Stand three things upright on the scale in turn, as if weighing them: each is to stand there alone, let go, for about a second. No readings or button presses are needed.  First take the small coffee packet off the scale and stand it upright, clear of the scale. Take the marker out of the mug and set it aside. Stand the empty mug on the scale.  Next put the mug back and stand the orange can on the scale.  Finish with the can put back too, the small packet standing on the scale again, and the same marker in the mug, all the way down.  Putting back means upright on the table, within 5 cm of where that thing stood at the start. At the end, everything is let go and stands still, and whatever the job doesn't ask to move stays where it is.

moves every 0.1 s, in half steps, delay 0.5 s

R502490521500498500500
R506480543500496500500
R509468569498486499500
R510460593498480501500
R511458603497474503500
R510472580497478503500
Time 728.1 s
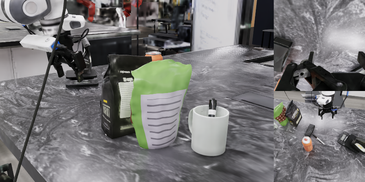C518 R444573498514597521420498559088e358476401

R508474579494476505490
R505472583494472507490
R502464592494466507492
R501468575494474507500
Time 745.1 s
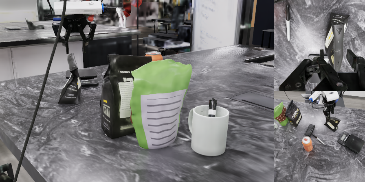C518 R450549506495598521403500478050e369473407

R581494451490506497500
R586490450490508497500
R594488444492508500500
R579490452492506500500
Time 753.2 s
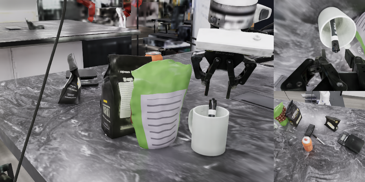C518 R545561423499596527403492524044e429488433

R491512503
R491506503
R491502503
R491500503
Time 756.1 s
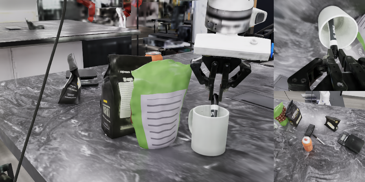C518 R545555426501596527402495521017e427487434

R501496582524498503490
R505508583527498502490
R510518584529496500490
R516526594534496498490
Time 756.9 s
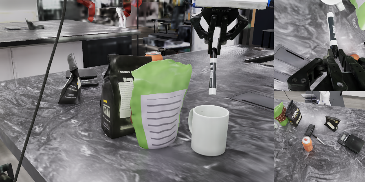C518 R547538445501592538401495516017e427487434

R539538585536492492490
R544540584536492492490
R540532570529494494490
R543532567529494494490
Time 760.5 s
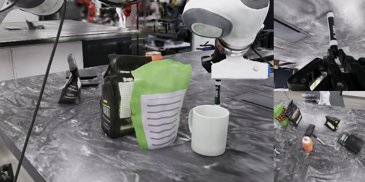C518 R562563482503568573400501503017e440500437

hold
hold
hold
hold
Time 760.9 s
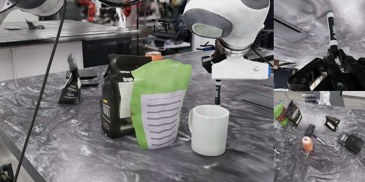C518 R562563482503568573400500503017e441501437

R499500498499502502523
R499500498499502502523
R499500498498502499523
R498500499498500499516
R499484483498500499507
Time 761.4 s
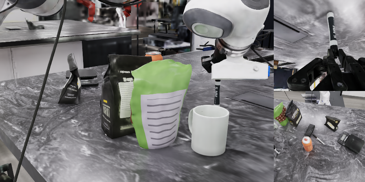C518 R561563482502568573400500503017e441501437

R498466464
R493456439491502502500
R489452419485504502500
R483452409480504503500
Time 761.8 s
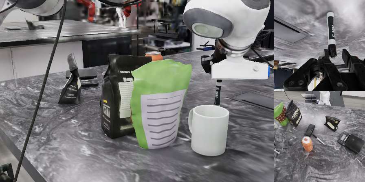C518 R562563482502568573400500503040e441500437

R479458408472504504500
R475464407467506505500
R479474417467506505500
R477480416463506504500
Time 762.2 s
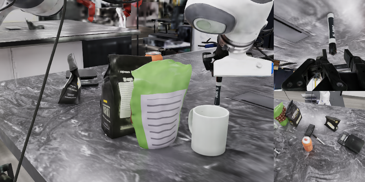C518 R562559473503571570400500505040e440499435

R476486413461508505500
R477490429465506504500
R477490429463506506500
R475492422461506505500
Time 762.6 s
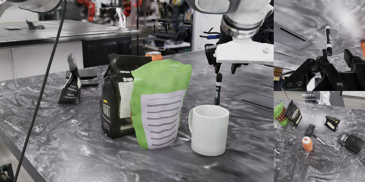C518 R560554460504580560400499507040e438497433

R478494433465506504500
R477496429465506504500
R475498424463506504500
R477500431467506505500
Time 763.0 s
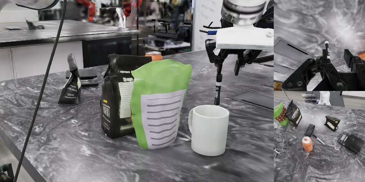C518 R558553448503589545401498511040e436495433

R476504426467506505500
R475510422465506504500
R477512437472504502500
R476522439475504501500
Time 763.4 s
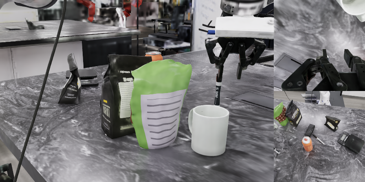C518 R556553434502597525401498516040e435494434

R479532437477504501500
R481548444482504499500
R483556458488502497500
R487548475495500496500
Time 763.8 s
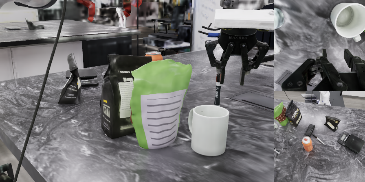C518 R553554423500600510402498519040e435494435

R488544490
R489538501
R493536504499496496500
R492530506499494496500
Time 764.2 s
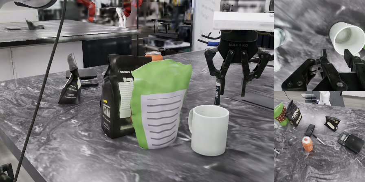C518 R552560414498600501403498522040e435494436

R494526507499494496500
R496522507499494496500
R496522507500494494500
R496522507500494494500
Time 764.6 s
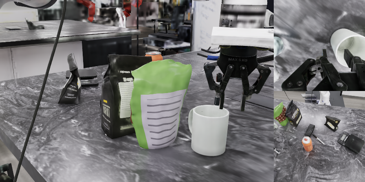C518 R551566412498600500403498523040e435494436

R496524507499494496500
R495522509501494496500
R495516509501494496500
R498510508500494494500
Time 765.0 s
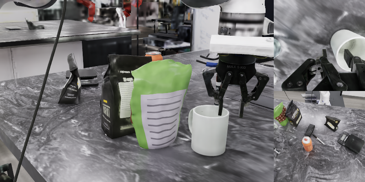C518 R551569412498600500403498524040e434494436

R500508508500492494500
R499506510502492494500
R497504510501492496500
R497504510501492496500
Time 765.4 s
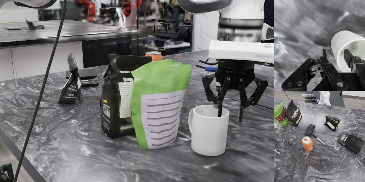C518 R550571412497600500403497524040e434494437

R495502509501494496500
R494500507
R493498504
R494498500
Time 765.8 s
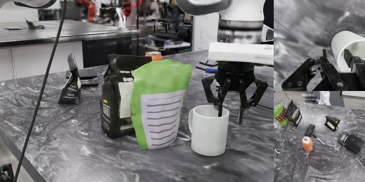C518 R551572412498600500403498524040e434493437

hold
hold
hold
R504502499
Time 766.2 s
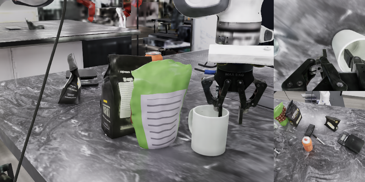C518 R551572414500600500402500521040e433492437

R504502499
R504500499
R504500499
R504500499
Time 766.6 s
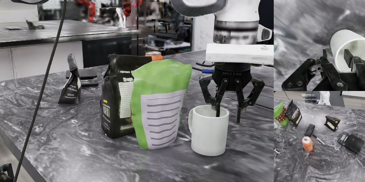C518 R550572413500600501402500521040e432492437

R504500499
R504500499
R504500499
R504500499
R504500499
R504500499
R502502499
R502502499
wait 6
R499498498500502500460
R499498498500502500460
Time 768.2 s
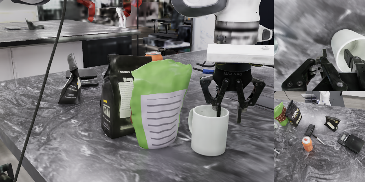C518 R550572414500600500402500520040e433492437

R499500498500500500462
R499500498500500500471
R499500498500500500480
R498500499500500500489
R498500499500500500493
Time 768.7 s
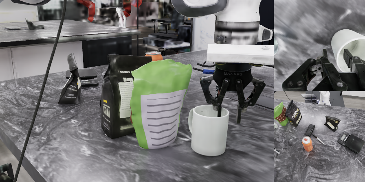C518 R551572414500600500402500521029e433492437

R498500499500500500493
R501476504500500500493
R505452510500502500493
R516448536501504498493
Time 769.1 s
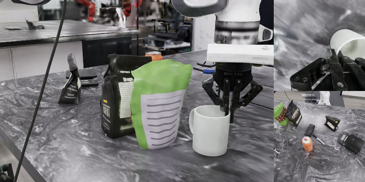C518 R551572413500600500402500521007e433492437

R527448562
R536458584501506498493
R532472576
R527482583
R524486587
R523484597501502502493
